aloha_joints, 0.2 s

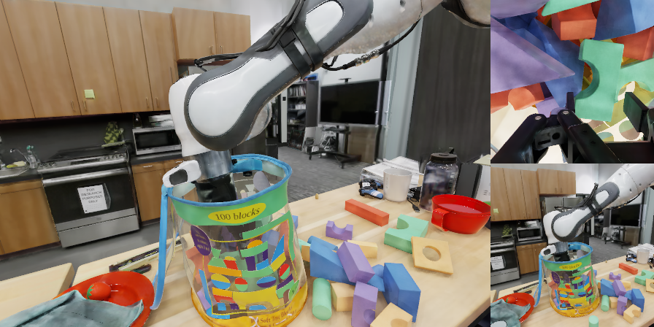R joints 30 22 8 -103 0 113 -77, 467 366 141, -18 -8 -98, -89 -41 20, 52. Camera 113 556 437, 80 -53 -27, -57 -82 -7
[0.524, 0.380, 0.140, -1.790, -0.005, 1.975, -1.346, 0.60]

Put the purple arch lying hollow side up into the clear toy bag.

[0.524, 0.367, 0.137, -1.798, -0.005, 1.973, -1.345, 0.59]
